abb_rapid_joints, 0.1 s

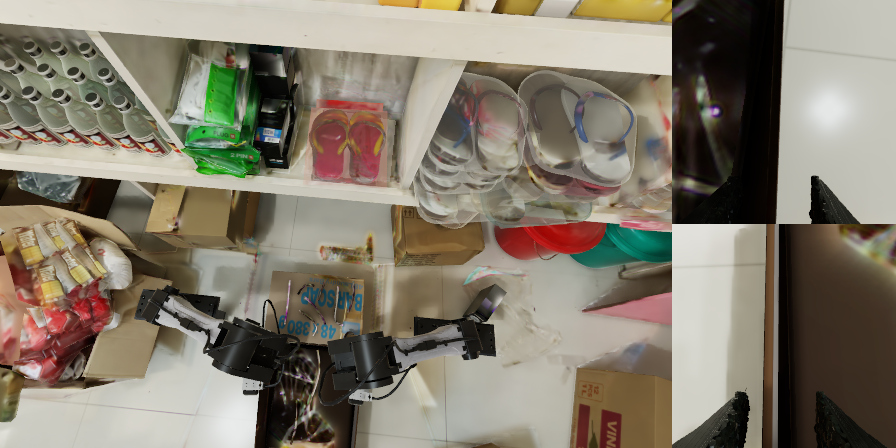R joints 105 152 39 36 -36 -67, -161 -146 127, -60 2 -80, 5 100 -1, 35. L joints -106 153 36 41 35 64, -166 158 129, -61 -3 -79, -9 100 3, 35. Camera -47 -48 1233, 35 2 -94, 10 -100 1
T_ROB_R: MoveAbsJ [105.3,151.9,38.9,36.4,-36.0,-66.9], vmax, fine, tool0;
T_ROB_R: g_MoveTo 35.5;
T_ROB_L: MoveAbsJ [-106.1,152.8,36.1,41.1,34.5,63.7], vmax, fine, tool0;
T_ROB_L: g_MoveTo 34.6;

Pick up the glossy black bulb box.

T_ROB_R: MoveAbsJ [101.2,138.5,33.8,23.9,-37.1,-72.3], vmax, fine, tool0;
T_ROB_R: g_MoveTo 35.7;
T_ROB_L: MoveAbsJ [-101.6,138.2,30.2,29.4,34.8,69.8], vmax, fine, tool0;
T_ROB_L: g_MoveTo 36.3;
